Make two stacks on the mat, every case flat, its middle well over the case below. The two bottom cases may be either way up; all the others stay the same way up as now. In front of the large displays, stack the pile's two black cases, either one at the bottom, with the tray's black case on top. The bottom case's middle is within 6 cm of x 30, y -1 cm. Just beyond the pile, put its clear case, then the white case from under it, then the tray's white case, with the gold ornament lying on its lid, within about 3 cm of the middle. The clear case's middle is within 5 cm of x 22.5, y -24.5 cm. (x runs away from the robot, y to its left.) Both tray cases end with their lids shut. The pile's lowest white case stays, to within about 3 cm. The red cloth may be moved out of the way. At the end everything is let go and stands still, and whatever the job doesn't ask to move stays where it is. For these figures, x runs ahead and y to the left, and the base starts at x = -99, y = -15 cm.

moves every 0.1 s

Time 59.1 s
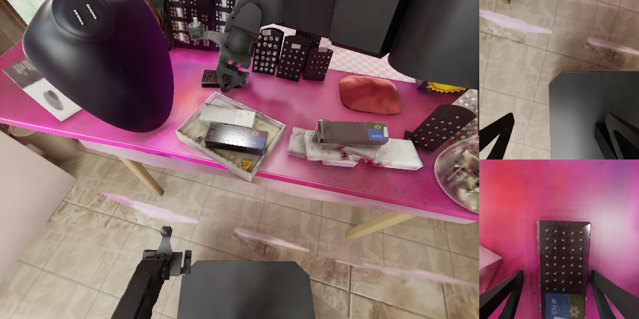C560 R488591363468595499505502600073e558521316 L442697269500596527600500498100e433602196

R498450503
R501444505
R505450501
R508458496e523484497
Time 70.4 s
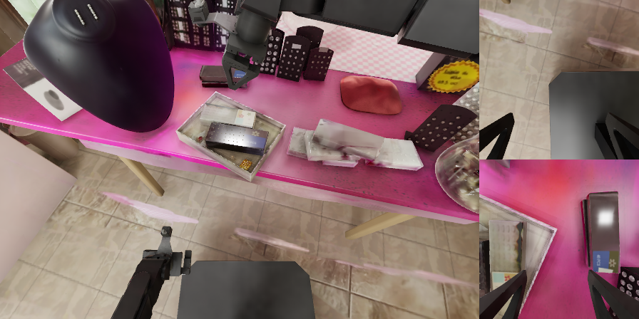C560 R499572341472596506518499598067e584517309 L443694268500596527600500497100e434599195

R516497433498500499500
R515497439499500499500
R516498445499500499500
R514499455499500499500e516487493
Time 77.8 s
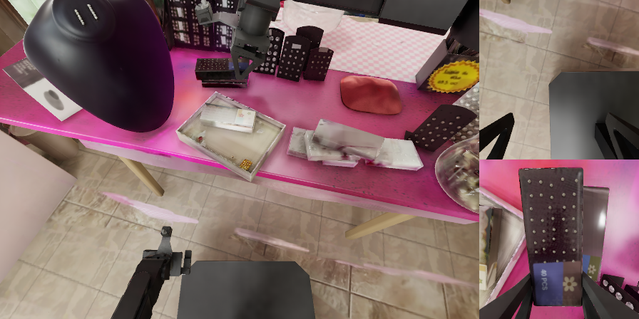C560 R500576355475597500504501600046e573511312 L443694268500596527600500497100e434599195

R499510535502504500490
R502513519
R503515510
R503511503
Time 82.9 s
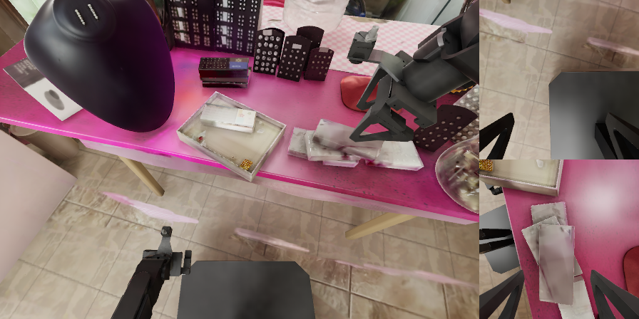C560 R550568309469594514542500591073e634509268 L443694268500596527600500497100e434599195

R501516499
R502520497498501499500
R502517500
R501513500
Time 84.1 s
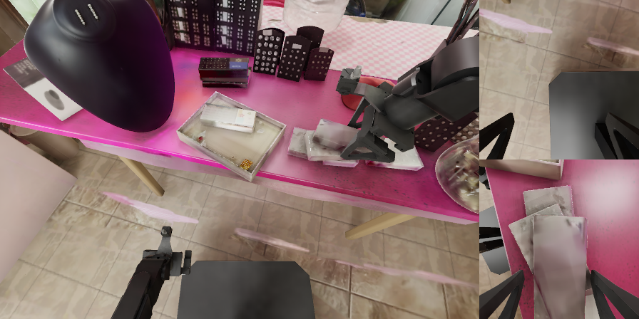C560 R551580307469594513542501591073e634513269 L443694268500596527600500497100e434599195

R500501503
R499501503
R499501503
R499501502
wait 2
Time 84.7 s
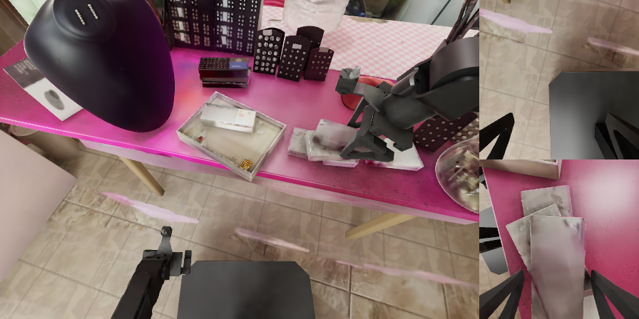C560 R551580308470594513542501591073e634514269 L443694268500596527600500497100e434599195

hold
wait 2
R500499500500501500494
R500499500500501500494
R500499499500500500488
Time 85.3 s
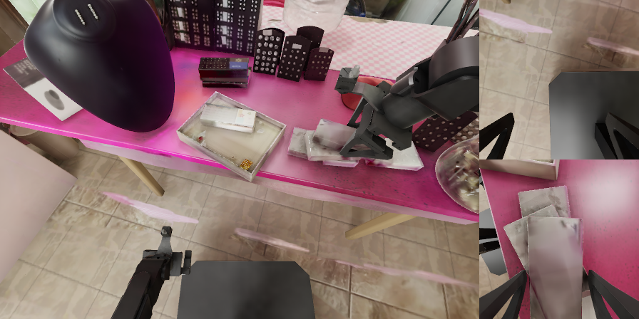C560 R551581308470594514543500590065e634514269 L443694268500596527600500497100e434599195

R500499499500500500488
R500499500500500500488
R500499500500500500488
R500499500500500500488
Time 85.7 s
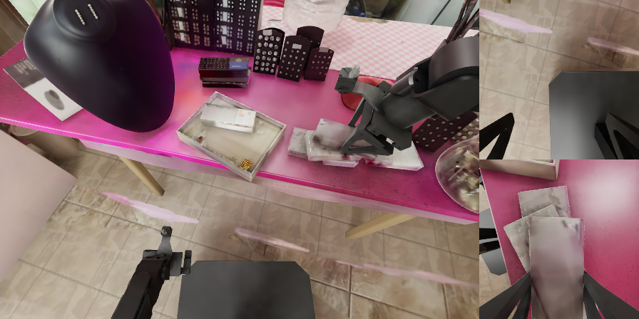C560 R551581308470594514543500590050e634514269 L443694268500596527600500497100e434599195

R500499500500500501488
R500499500500500500494
R501499500500500500494
R500492500500500500494
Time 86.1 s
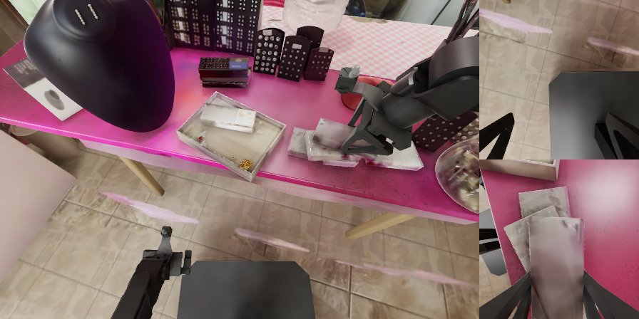C560 R551581308470594514543500590050e634513269 L443694268500596527600500497100e434599195

R500486501500500500504
R498478505501498501500
R496471512502496501500
R494475528503492501500
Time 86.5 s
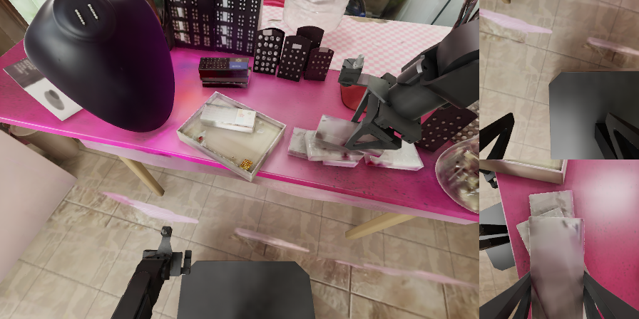C560 R550575308469595510537502593050e633511270 L443694268500596527600500497100e434599195

R491483541503489501500
R490492553502488501500
R490494558502486501500
R492500556502488501500e473507532
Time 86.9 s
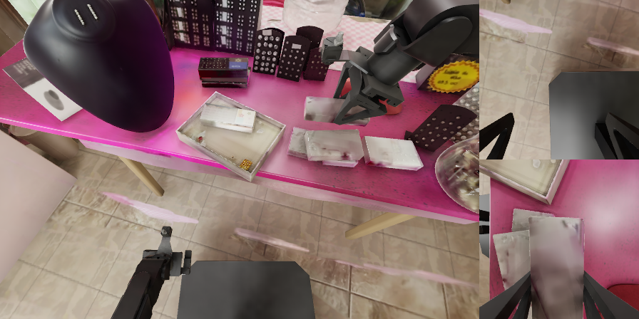C560 R546575323467595502513502599050e625511281 L443694268500596527600500497100e434599195

R494504550502490501500e475509528
R497515536502492501500
R499527525501493500500
R500528512499496500500
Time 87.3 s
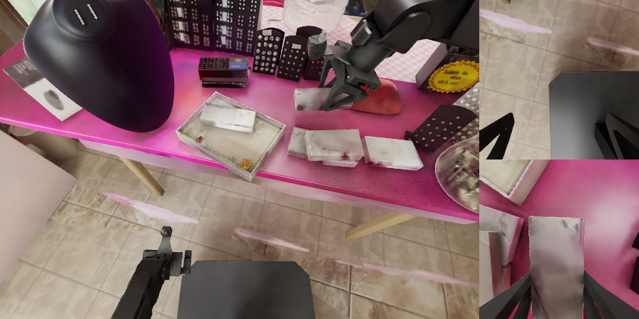C560 R545582334467594499499500600050e618515289 L443694268500596527600500497100e434599195

R500524508
R501515504
R500510502
R499505503
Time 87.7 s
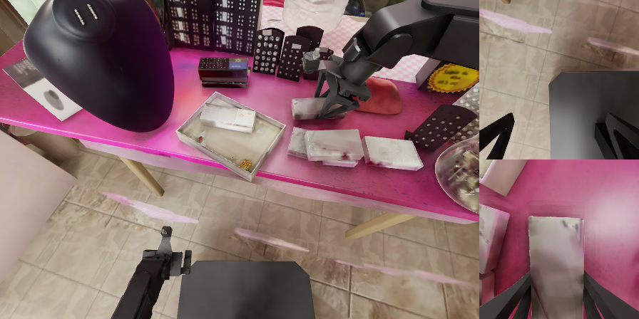C560 R545589335467594498499501600050e616519290 L443694268500596527600500497100e434599195

R498503503
R498501503
R499501503
R499500504
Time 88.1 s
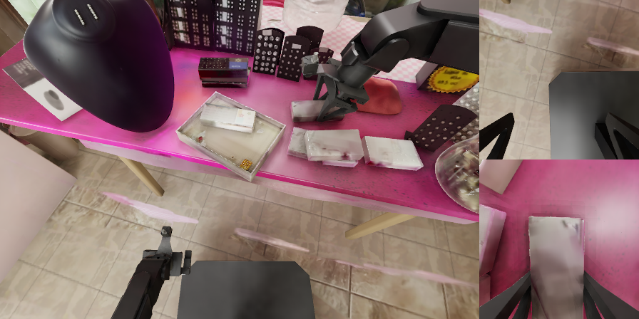C560 R545590335467594498499501600050e616520291 L443694268500596527600500497100e434599195

R499499503
R499499503
R499499503
R499498503
R499499503
R499499502
R499499501
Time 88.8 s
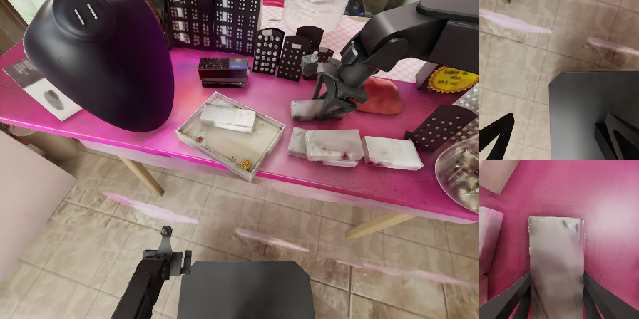C560 R545590336467594499499501600050e616521291 L443694268500596527600500497100e434599195

hold
hold
R499499500500499500535
R499499500500499500535
R500499501501500500524
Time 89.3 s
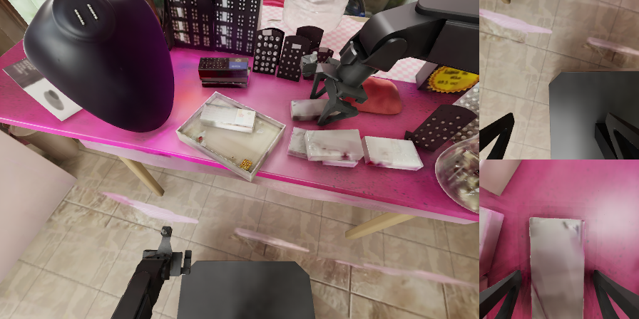C560 R545590336467594499498501600081e615521291 L443694268500596527600500497100e434599195

R501498501501500500505
R501498499
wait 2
R500492500
R499486500
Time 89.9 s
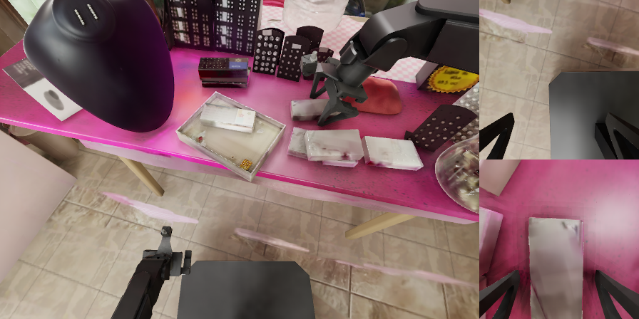C560 R544590336467594498498501600083e616520291 L443694268500596527600500497100e434599195

R498473499
R500462501
R502459497
R504465490
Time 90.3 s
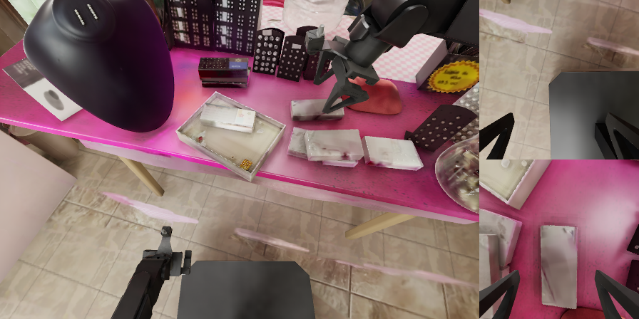C560 R544578335466594498498501600083e617514290 L443694268500596527600500497100e434599195

R504478475
R503487465
R504495453
R503498449e523505475
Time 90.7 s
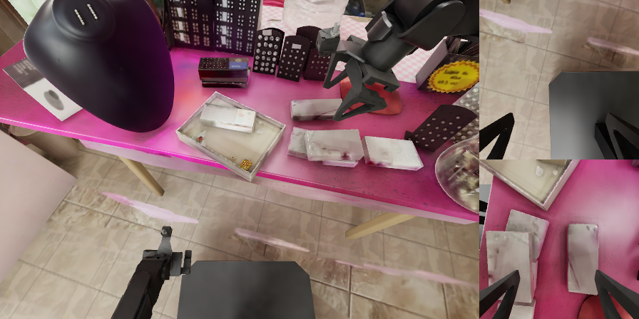C560 R545573323466594500500499600083e624512283 L443694268500596527600500497100e434599195

R502500453e519506478
R500501460499499501500
R501500472
R502500479
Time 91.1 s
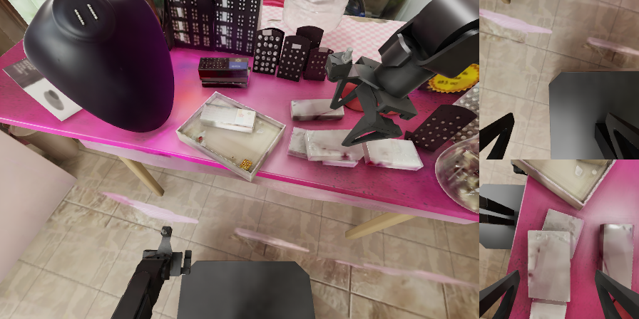C560 R545573310466594499499500600083e629513277 L443694268500596527600500497100e434599195

R502500490
R502500495
R502500499
R502500499
R502500499
R502500499
R502500499
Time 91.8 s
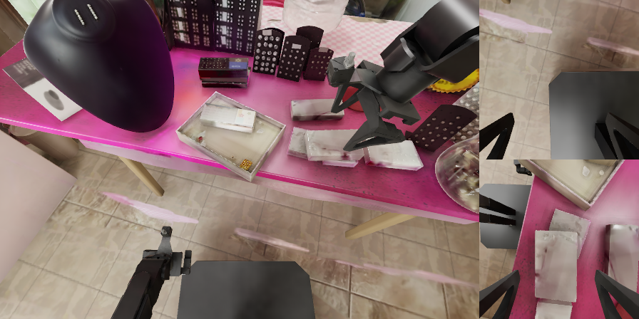C560 R545573308466594499498500600083e629513276 L443694268500596527600500497100e434599195

hold
hold
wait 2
R502505500
R503509499
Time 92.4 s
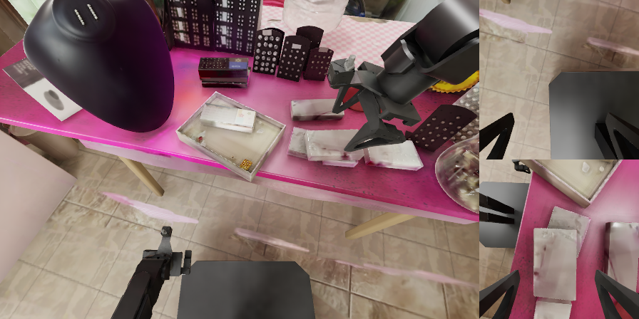C560 R546574309467594500499500600083e630514275 L443694268500596527600500497100e434599195

R503516499
R502518500499501500500
R502517499
R502511501
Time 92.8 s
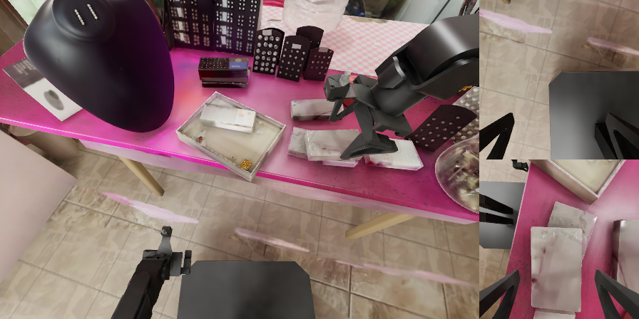C560 R546579308466594500499499600083e630516275 L443694268500596527600500497100e434599195

R502509501
R502510501
R501512500
R501512500
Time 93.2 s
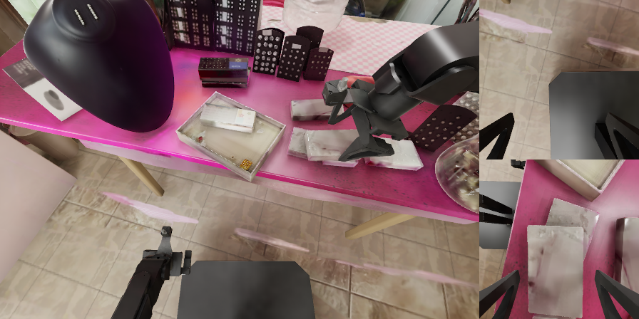C560 R546582308466594501499499600083e630518275 L443694268500596527600500497100e434599195

R500509500
R501509500
R500510500
R500509500
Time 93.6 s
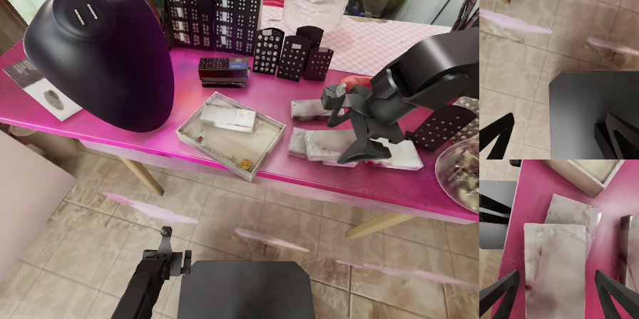C560 R547584308466594501500499600083e630519275 L443694268500596527600500497100e434599195

R500506500
R500503501
R500503501
R500503501
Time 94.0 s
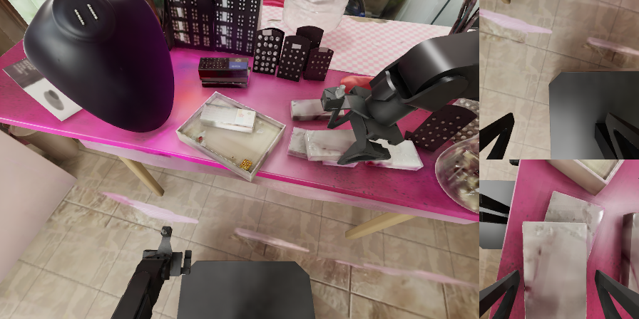C560 R547585308467594500500500600083e630519275 L443694268500596527600500497100e434599195

R499502501
R498501500
hold
hold
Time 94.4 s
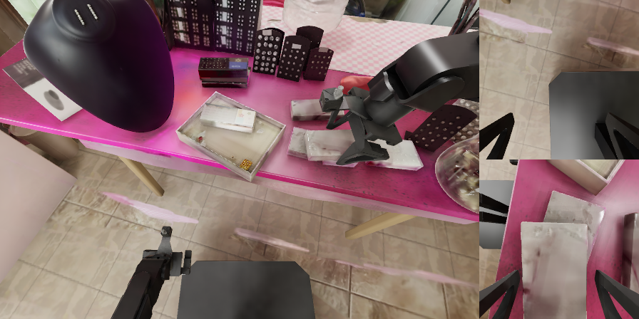C560 R547585308467594500500500600083e629519276 L443694268500596527600500497100e434599195

hold
R500500500500501500494
R500499500500501500494
R500499499500500500488
R500499499500500500488
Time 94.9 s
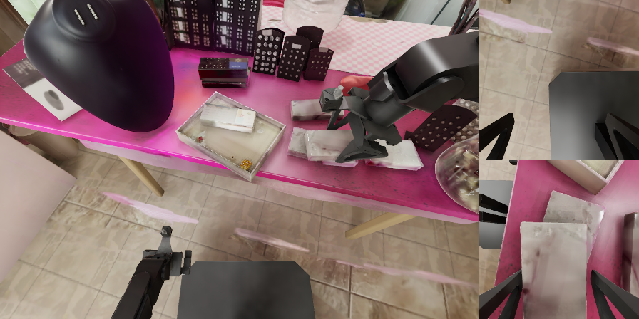C560 R547585308467594500500500600070e629519276 L443694268500596527600500497100e434599195

R500499499500500500488
R500499499500500500488
R500499500500500500488
R500499500500500500488
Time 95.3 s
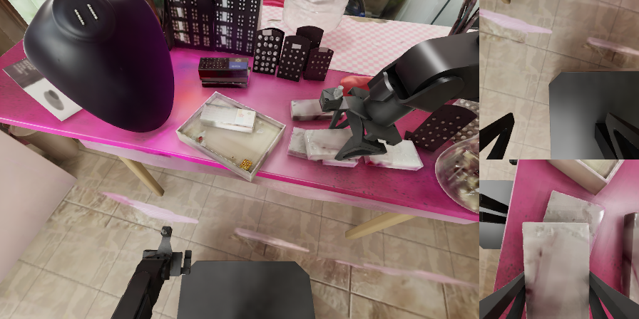C560 R547585308467594500500500600061e629519276 L443694268500596527600500497100e434599195

R500499500500500500494
R500499499500500501494
R500492500500500501494
R500484500500500500504
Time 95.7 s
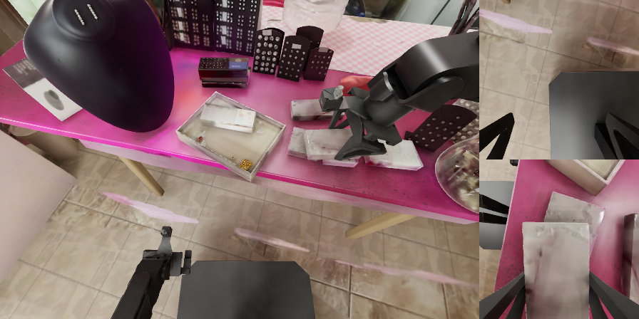C560 R547585308466594499500501600061e629519276 L443694268500596527600500497100e434599195

R498476507
R497471517
R497479535
R494487549502500501500
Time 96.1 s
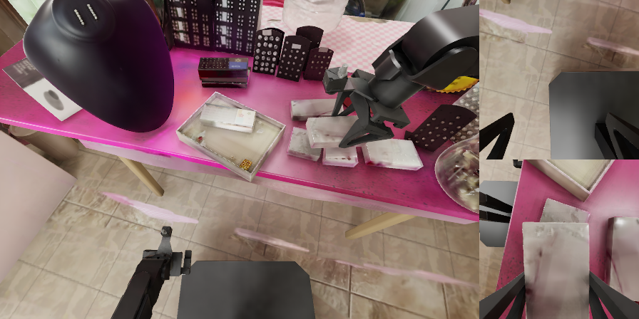C560 R546579313467594497498502600061e627516278 L443694268500596527600500497100e434599195

R493493557
R495495559
R498502550502502501500
R499507541502502501500e483511516
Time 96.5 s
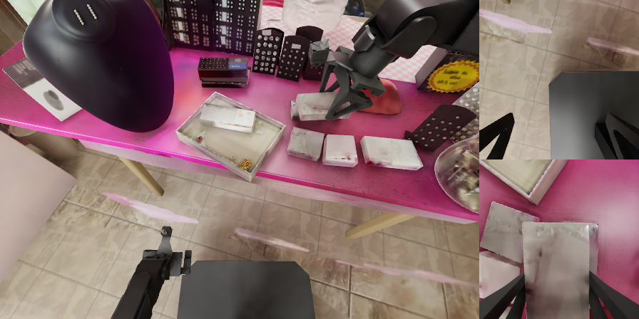C560 R545580331467594497496502600061e619517288 L443694268500596527600500497100e434599195

R500510525e490514508
R499513513500503501500
R500511504
R499504505
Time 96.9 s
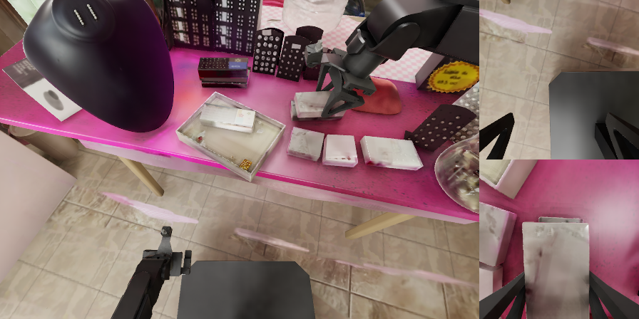C560 R545585335468595498498501600061e617520290 L443694268500596527600500497100e434599195

R498501504
R498502504
R498501503
R498499503
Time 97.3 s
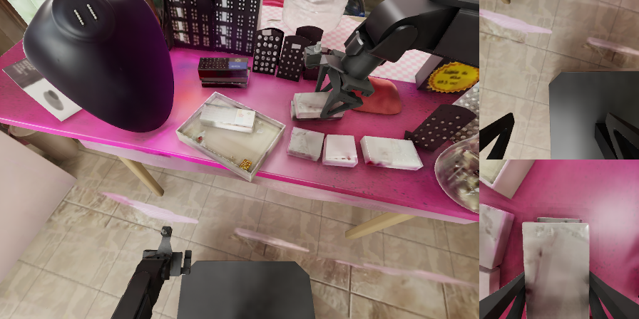C560 R545586335467594498498501600061e617521290 L443694268500596527600500497100e434599195

R499499503
R499499503
R499499503
R499499503
R499499502
R499499501
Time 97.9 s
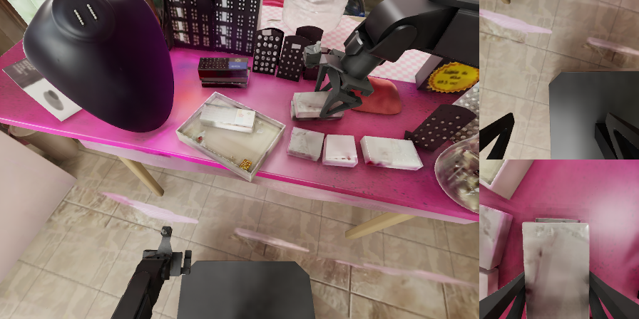C560 R545586336467594499498501600061e617521290 L443694268500596527600500497100e434599195

hold
hold
R500499501500500501520
R500499501500500501520
R500499501500500500514
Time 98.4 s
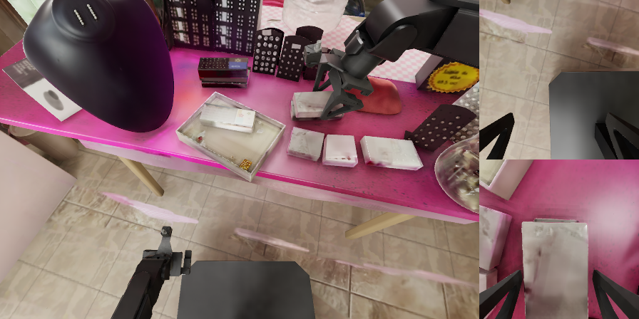C560 R545586336466594499499501600078e617521290 L443694268500596527600500497100e434599195

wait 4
R501494500
R500488500
R499476499
R499465500
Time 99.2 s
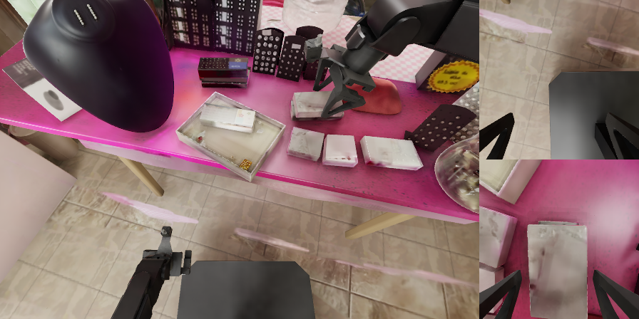C560 R544581336466594497498502600079e617519290 L443694268500596527600500497100e434599195

R491464498502501500500
R485472496501502500500
R472485489500502500500
R463494488500504500500
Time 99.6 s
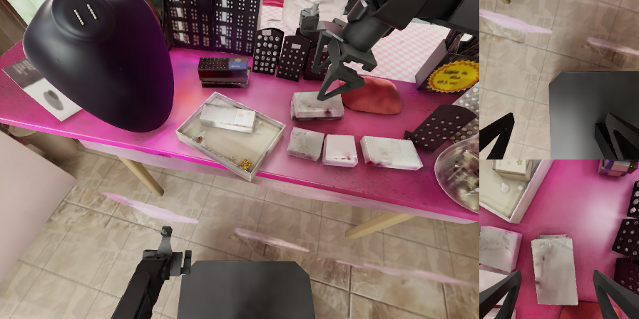C560 R538572337466594503507500600079e615515292 L443694268500596527600500497100e434599195

R447499481499503500500
R442501479499504500500
R440502477499504501500
R442504477499505500500
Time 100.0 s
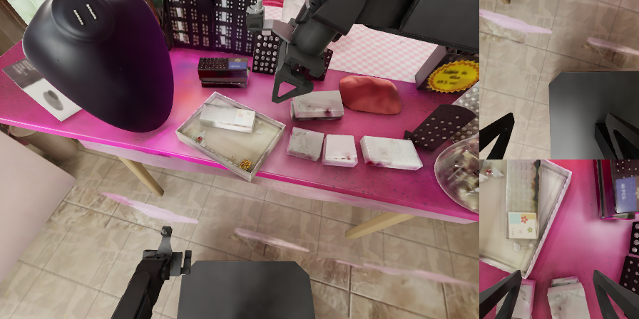C560 R514574335466594507519499598079e602520302 L442697269500596527600500498100e433602196

R449506478498504500500
R454506481499503500500
R465505485499502499500
R471505486499501499500
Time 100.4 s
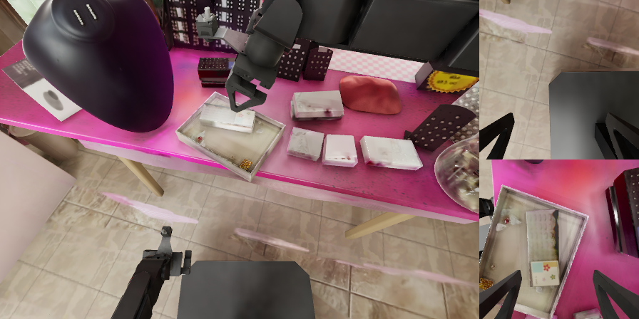C560 R497575331466594509526500597079e590523309 L442697269500596527600500498100e433602196

R480505490
R486505491
R495505494
R499505496e497495501
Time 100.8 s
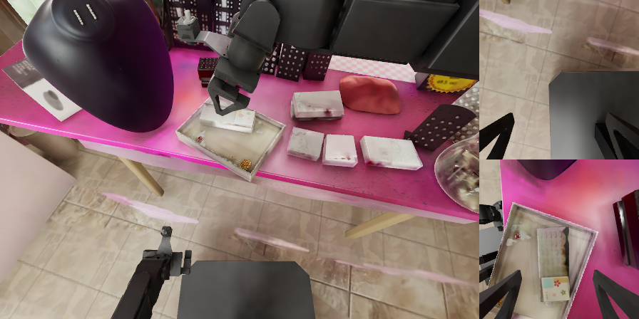C560 R491575329466594509525500597079e585523311 L442697269500596527600500498100e433602196

R502505497e499495501
R503504497
R502500498
R502500499
R502500499
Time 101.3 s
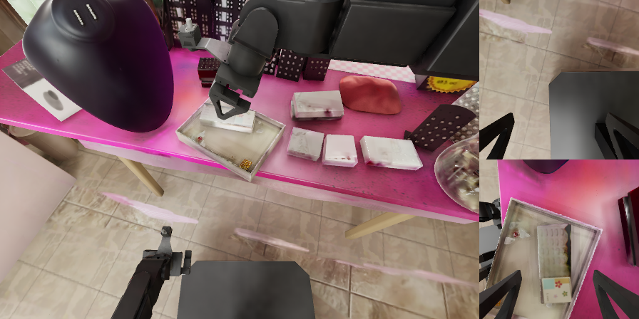C560 R492577329467594508525501597079e585523311 L442697269500596527600500498100e433602196

R501499499
hold
hold
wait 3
R500502500500500500494
